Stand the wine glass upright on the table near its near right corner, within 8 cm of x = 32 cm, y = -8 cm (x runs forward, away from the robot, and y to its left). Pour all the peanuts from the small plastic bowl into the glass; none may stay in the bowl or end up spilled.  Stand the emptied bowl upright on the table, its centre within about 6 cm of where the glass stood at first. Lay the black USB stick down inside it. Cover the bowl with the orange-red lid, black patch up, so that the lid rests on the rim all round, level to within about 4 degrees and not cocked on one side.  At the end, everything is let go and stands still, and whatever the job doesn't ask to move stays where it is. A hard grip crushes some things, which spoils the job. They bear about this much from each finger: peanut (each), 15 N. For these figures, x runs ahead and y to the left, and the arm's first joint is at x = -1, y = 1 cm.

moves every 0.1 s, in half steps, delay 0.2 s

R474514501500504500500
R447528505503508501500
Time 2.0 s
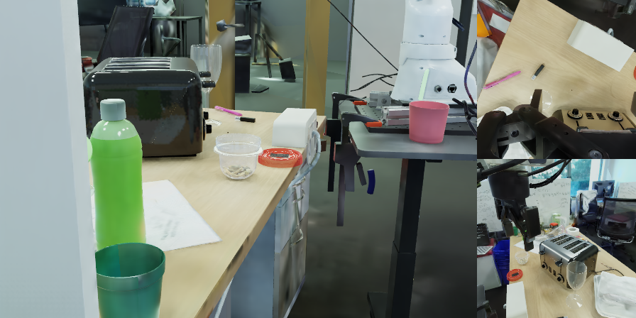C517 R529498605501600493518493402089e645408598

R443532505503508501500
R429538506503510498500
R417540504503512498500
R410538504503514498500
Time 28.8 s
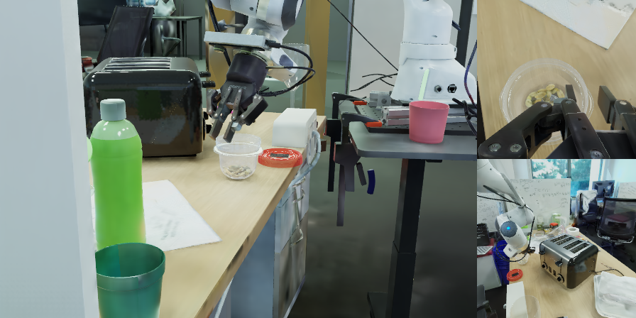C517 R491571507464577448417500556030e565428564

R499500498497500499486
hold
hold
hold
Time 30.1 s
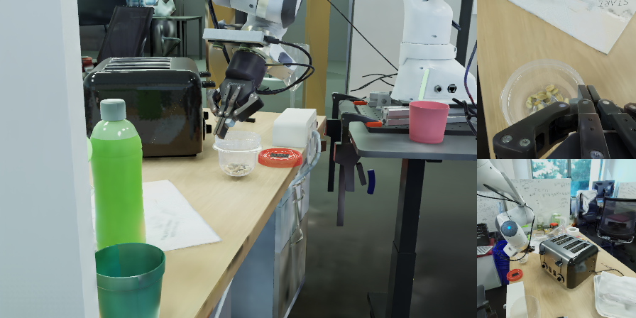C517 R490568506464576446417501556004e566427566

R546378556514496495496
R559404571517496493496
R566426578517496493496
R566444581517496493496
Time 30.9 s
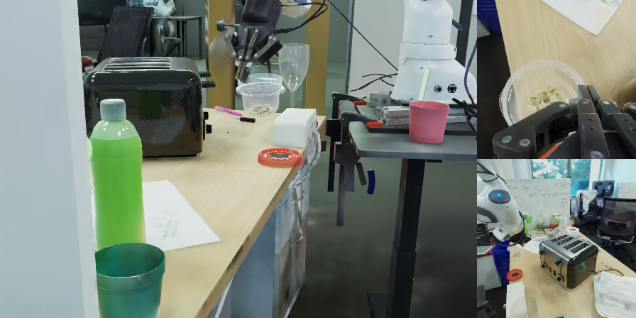C517 R502544522472585455416500554004e588409580

R555452579514496493496
R550448580514496493496
R543446582514494493496
R536444584515496494496
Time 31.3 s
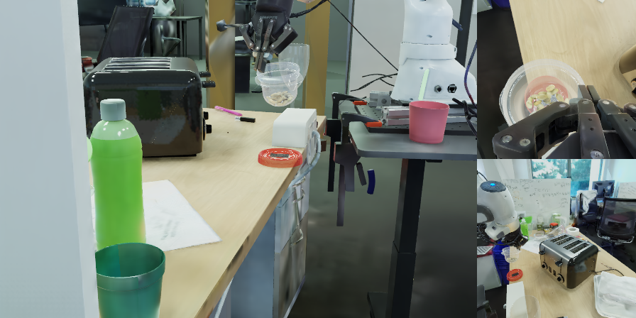C517 R511541534478590463415501552004e600404585

R529444584515496494496
R522444587517496496496
R514444587517496496496
R507444588517496496496
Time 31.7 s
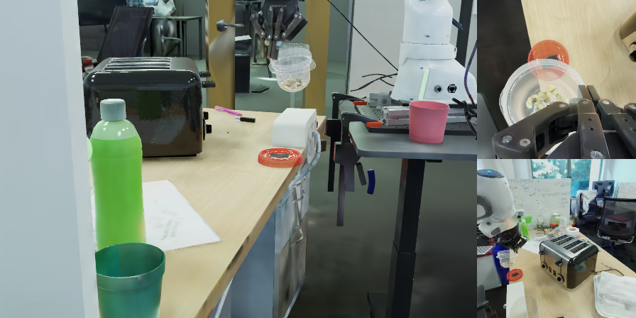C517 R518536547485594470413502550004e614402590

R500444588517496496496
R491444589517496496496
R485444588517496496496
R477444586515496497496
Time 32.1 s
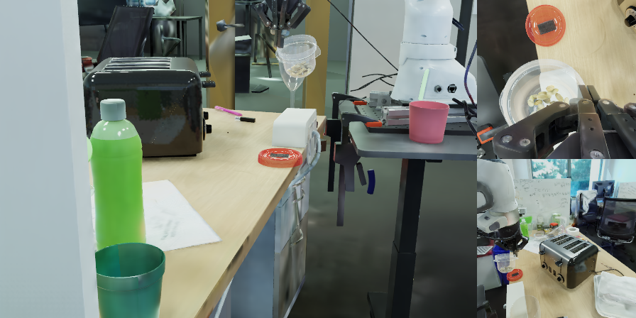C517 R523531563492597479412503548004e624403591

R469442585515494497496
R464442586515494497496
R463444587517494496496
R465446590518492495496
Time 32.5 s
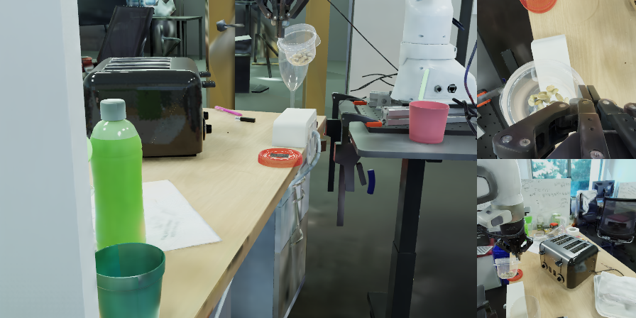C517 R523527576497599486412504547004e628403591

R466446592519492496496
R470452594519492496496
R476456595521492495496
R480460597520492494496
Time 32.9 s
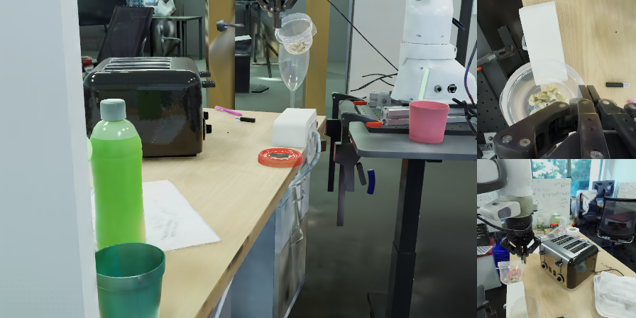C517 R523523590502600495412504546004e628403590

R487466597523492494496
R490472597523492494496
R494476597524492493496
R500480595524492493496
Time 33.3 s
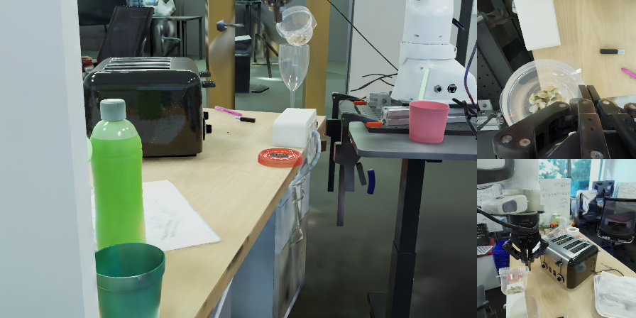C517 R525521604508600506411504546004e627403589

R500482588524494493496
R499484579523494494496
R494488565519496496496
R490490553516496499496
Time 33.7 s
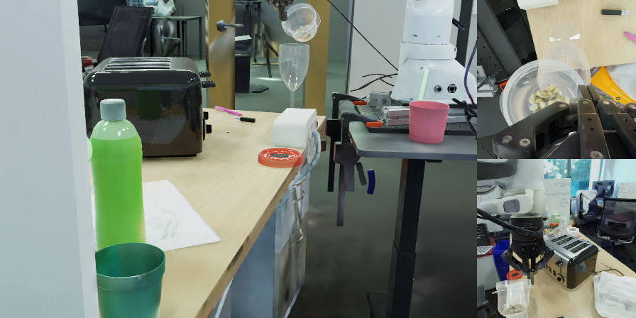C517 R529520618513597518411504545004e627403588

R488492542514496500496
R486492536514496500496
R483492531512496499496
R479490526510496500496
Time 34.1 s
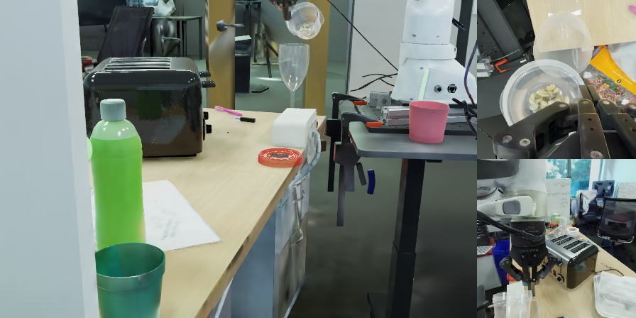C517 R532520626517596524411504545004e626403588

R478490525510496500496
R477490523508496502496
R477492523508496502496
R478492520508496502496
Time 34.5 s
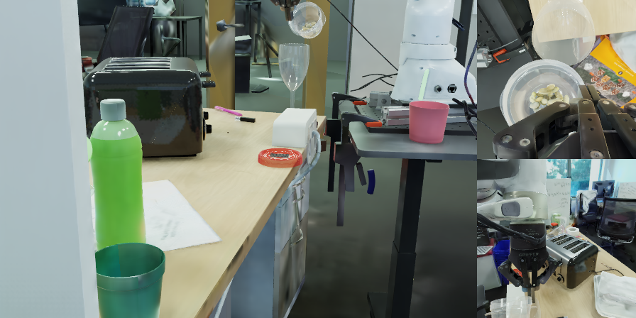C517 R534520630518594528411504545004e626403588

R474492515507496503496
R471492511507496503496
R469490507505496504496
R469490507505496504496
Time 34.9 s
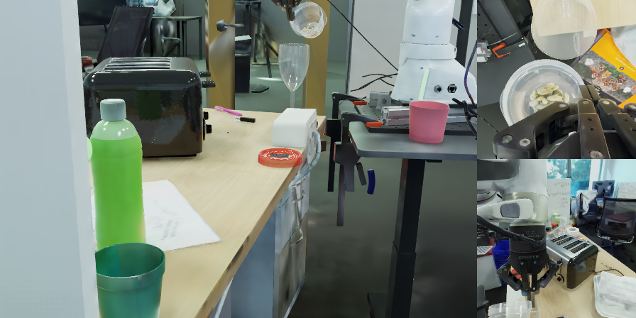C517 R535521632519594529411504545004e626403588

R469490507505496504496
R469492504503498505496
R472494502
R478498500
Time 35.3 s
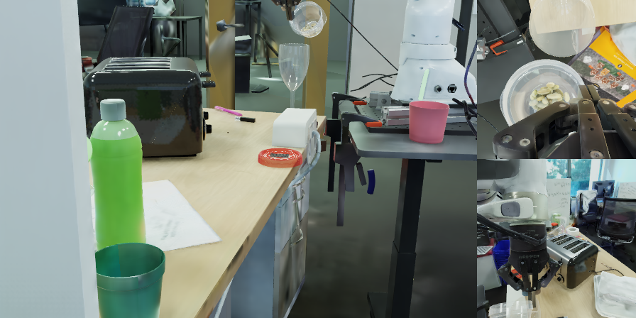C517 R534520632519593531410503544004e626403588

R487502502
R493504500
hold
hold
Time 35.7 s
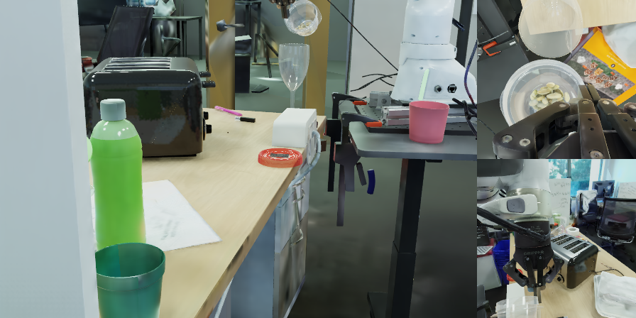C517 R531519632517593532410501544004e625403588

hold
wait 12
R501498497511500495496
R498498494522500490496
R498500487535500483496
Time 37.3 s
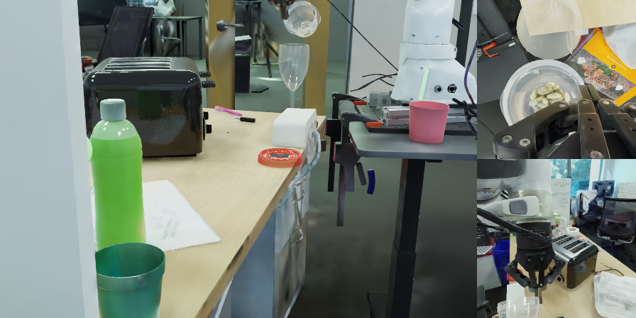C517 R531520633517593532410502544004e624403588

R495504479541500479496
R488510476542500476496
R482516478537500477496
R481518479533502477496
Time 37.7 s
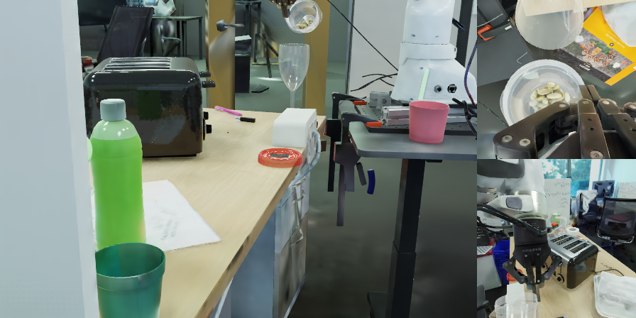C517 R532518632521585548410498544004e621403587

R482520481530502477496
R482520481530502477496
R482520478531502478496
R483522475530502480496
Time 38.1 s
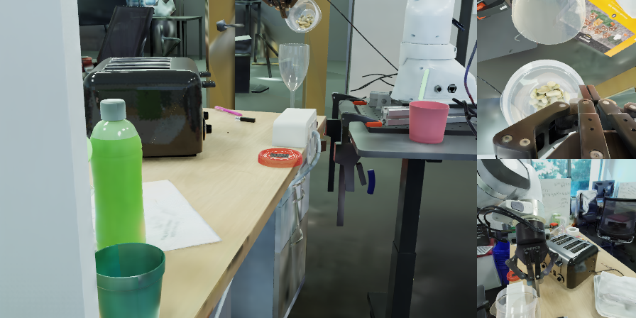C517 R531518631528572564410497543004e611403588

R483522473530502480496
R483524473530502480496
R486524473531502478496
R486526473531502478496
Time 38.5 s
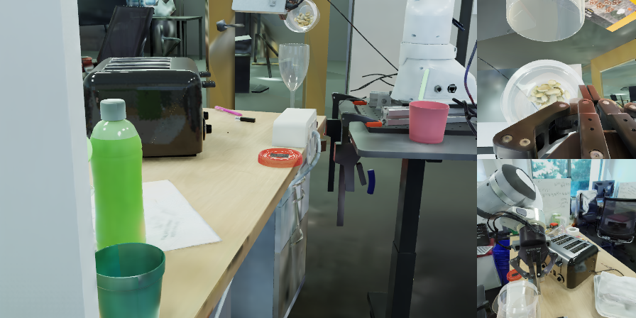C517 R530519629533557575410496543004e599404592

R486528473531502478496
R485528471531502478496
R488528472531502478496
R488528472531502478496
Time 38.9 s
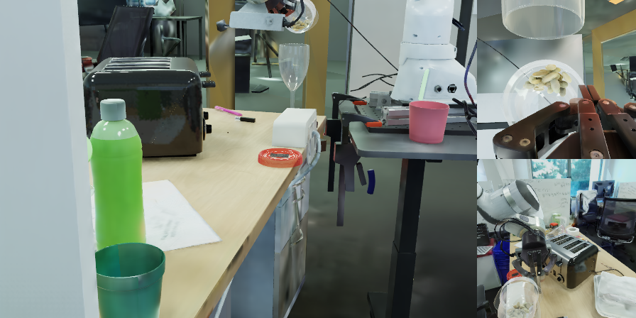C517 R529520627537541583410496543004e585408594

R489528474531504478496
R492526478522504482496e417556482
R494524485513504486496e444540483
R496516488506502491496
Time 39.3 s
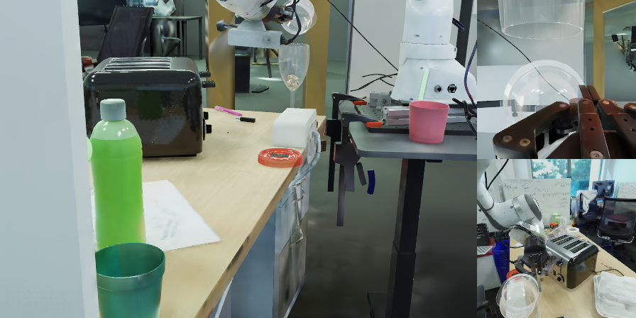C517 R527521625541523589410495543004e571415595

R500508490503502493496
R503504491501502494496
R505506489500502493496
R506508491500502493496
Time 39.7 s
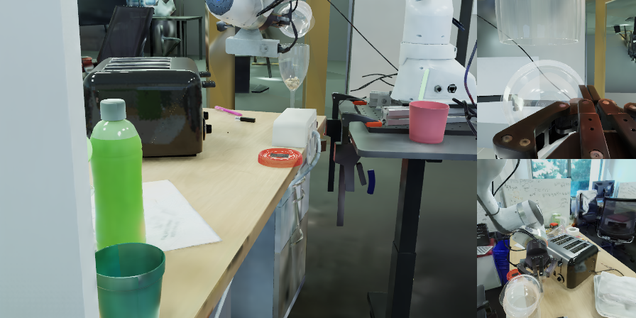C517 R526523624541520589410496543004e567418593

R506508491500502493496
R504508492
R504506495
R502504496
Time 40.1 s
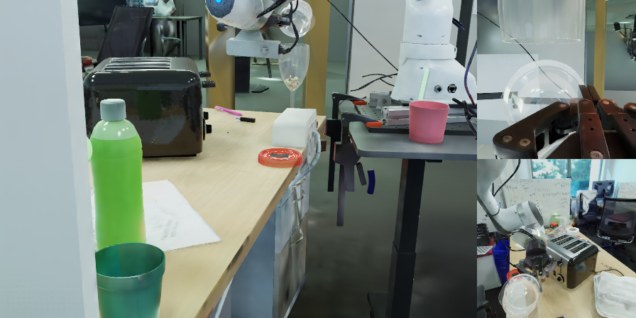C517 R527523624541518589410497542004e566419593

hold
R503498498
R504496499
R503496501
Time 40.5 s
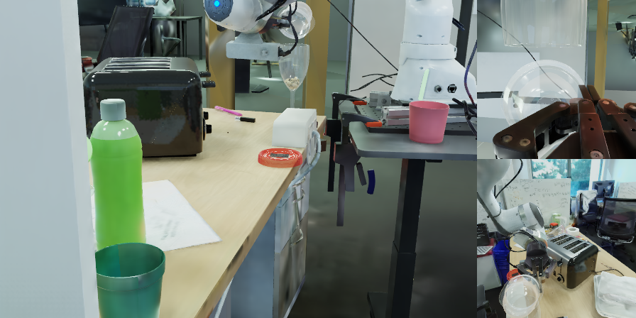C517 R527524623542518589410498543004e565420593

R503496501
hold
hold
hold
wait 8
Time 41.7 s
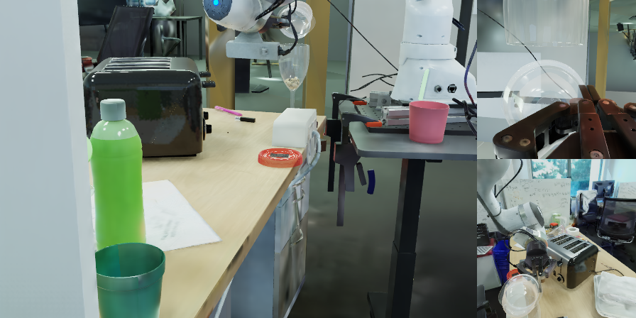C517 R527524623543518588410498544004e565420593

hold
R503502501
R503502501
R492498503488494504496
R480492506478488508496
R465484509465482512496
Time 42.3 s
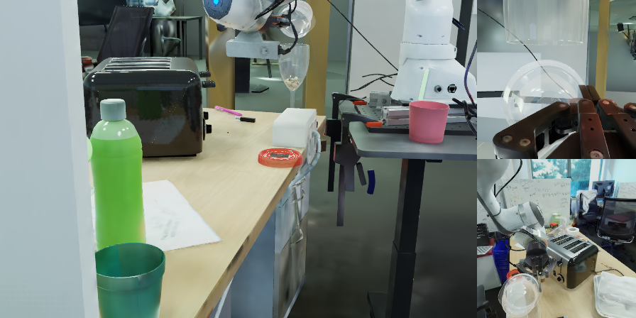C517 R527523623543519588410499544004e566419593

R457474515457478515496
R454468517453476516496
R455466519453476516496
R457470515453476516496
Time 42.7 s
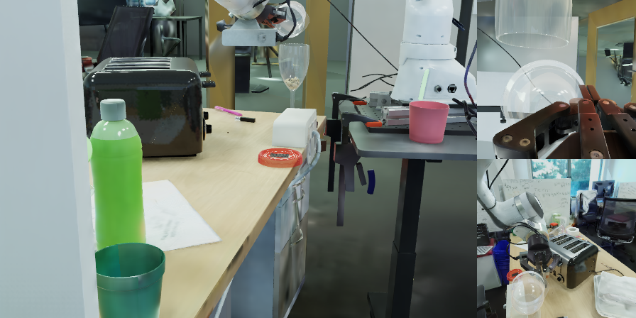C517 R521522623535535587407502537004e575413593

R458474512453476516496
R458480510453474513496
R458486510452474509496
R460496508453472503496
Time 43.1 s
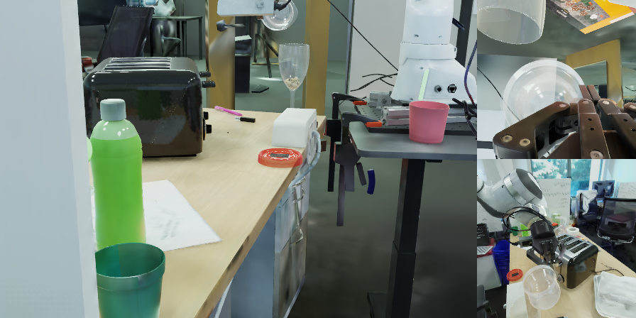C517 R514518625522558578403503525004e592406593

R460504508456472499496
R462516505458470495496
R462528502459468490496
R466536499461466486496
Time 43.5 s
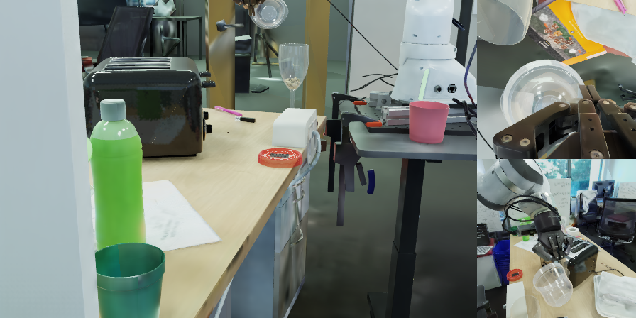C517 R508517626511576564401506510004e602403592

R466542497464466483496
R466546497465466481496
R462550495465466481496
R458558495464466479496
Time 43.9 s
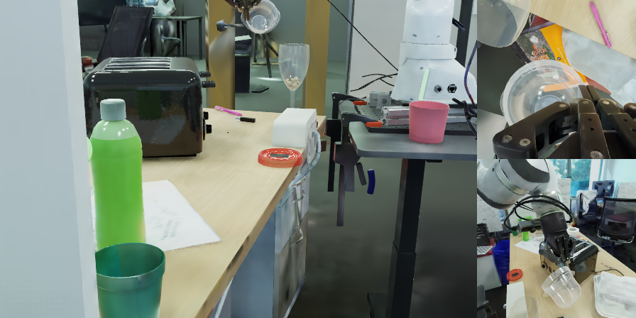C517 R504520625507587549401514490004e603403594

R452560497462466480496
R447560498461466479496
R444560500462466477496
R442560501462466477496
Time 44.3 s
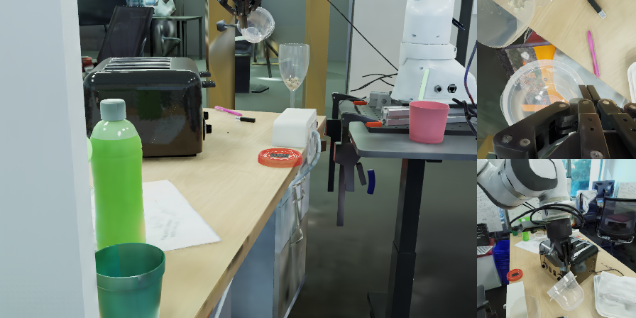C517 R502527623509594532408520466004e599404597

R441562499462466477496
R444562500462466477496
R447562500462466477496
R450562498463466475496
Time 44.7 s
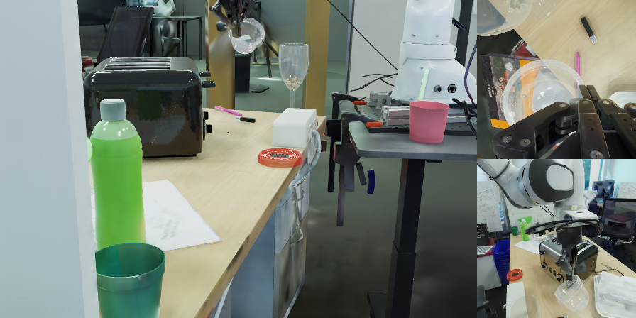C517 R498532622513597519417521448004e592406601

R450560498463466475496
R451560495462468473496
R449562494460468474496
R449562494460468474496e391578554
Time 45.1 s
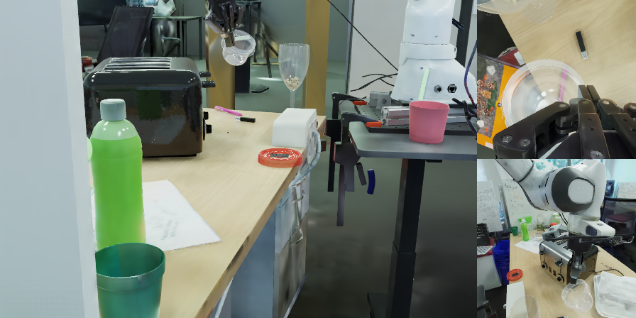C517 R494538622521598506431519430004e581410606

R448564495459468475496e393588552
R445570492460470474496
R440576488463472472496
R434586478468480468496
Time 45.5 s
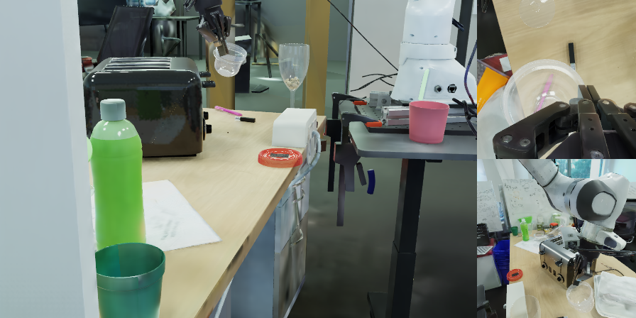C517 R490544620532594492447511416004e570418612

R427594468473488468496
R432588469479494473496
R436586471483498475496
R444578475487502477496
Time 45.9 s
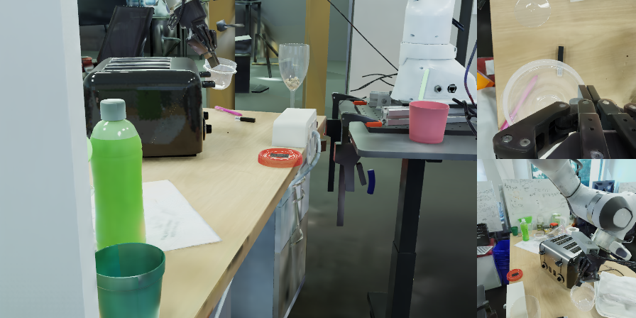C517 R484551617546587484459505409004e557432617

R452568480490502478496
R458562485492504481496
R468552493494504485496
R477552499498506490496
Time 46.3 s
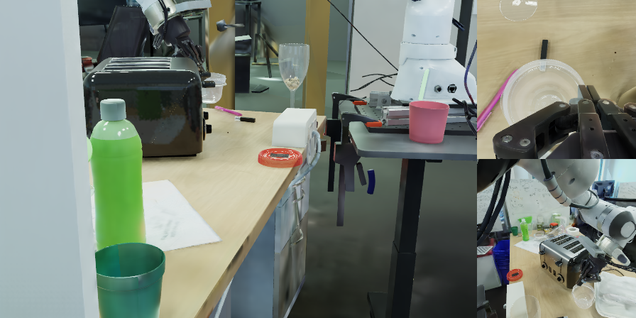C517 R477560612555581479461503408004e546448618

R485550503499506491496
R493548505500506493496
R496548505500504493496
R498546504500504493496
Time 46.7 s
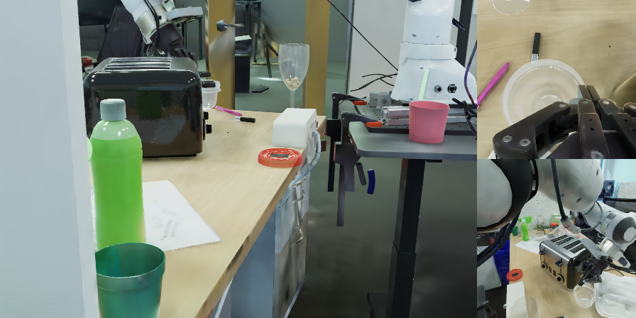C517 R474563611557579478461502408004e542456617

R499548503500504493496
R501548504501504494496
R501544504501504494496
R500540507501504494496
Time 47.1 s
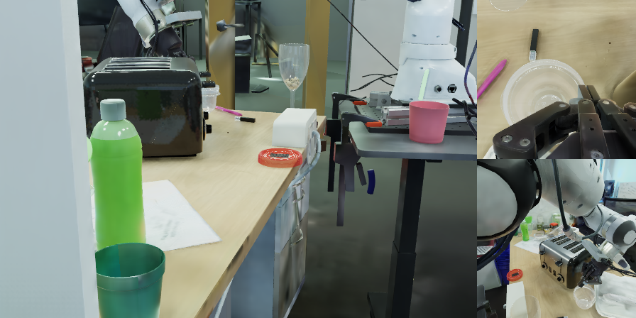C517 R473565611557579477461502408004e541458618

R500536507501504494496
R498534508501504494496
R500532507501504494496
R500532507501504494496
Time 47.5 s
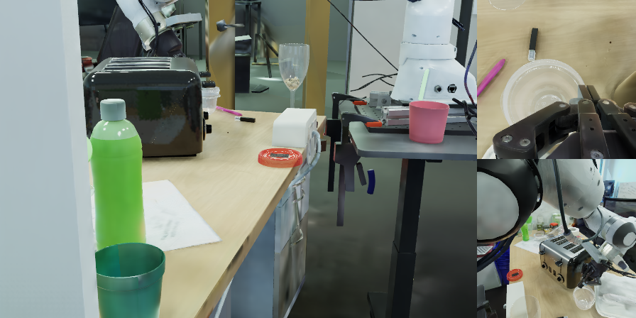C517 R474566611557579477460502408004e541459618

R501530504501504494496
R499522503
R497512499
hold
